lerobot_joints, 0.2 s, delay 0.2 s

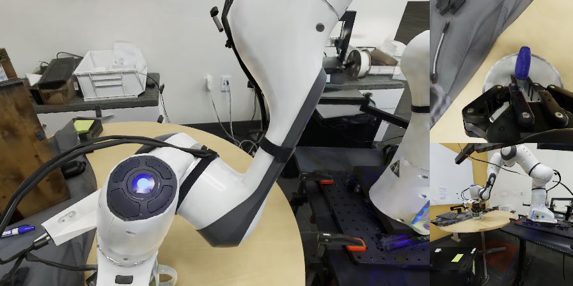R joints 23 40 -4 -109 -44 154 -83, 637 187 64, 32 -25 -91, -63 -77 -1, 19. Camera 452 472 568, 2 -82 -57, -100 -2 0
{"j1.pos": 23.1, "j2.pos": 39.8, "j3.pos": -3.9, "j4.pos": -108.9, "j5.pos": -44.2, "j6.pos": 153.7, "j7.pos": -82.5, "grip.pos": 22}

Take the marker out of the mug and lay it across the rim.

{"j1.pos": 20.6, "j2.pos": 37.9, "j3.pos": -1.5, "j4.pos": -109.2, "j5.pos": -41.5, "j6.pos": 152.1, "j7.pos": -86.5, "grip.pos": 0}
